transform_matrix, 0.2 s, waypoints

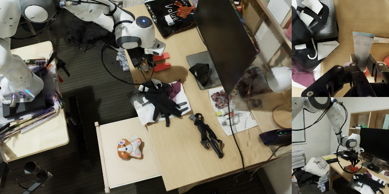R 643 -76 105, 8 1 -100, -8 100 0, 22. Camera 400 -790 1202, 13 43 -89, 95 -31 -1
matrix: -0.994 -0.082 0.077 0.643 -0.082 0.997 0.008 -0.076 -0.078 0.001 -0.997 0.105; gripper: 0.022

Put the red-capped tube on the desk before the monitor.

matrix: -0.991 -0.096 0.097 0.632 -0.098 0.995 -0.021 -0.038 -0.094 -0.030 -0.995 0.114; gripper: 0.006
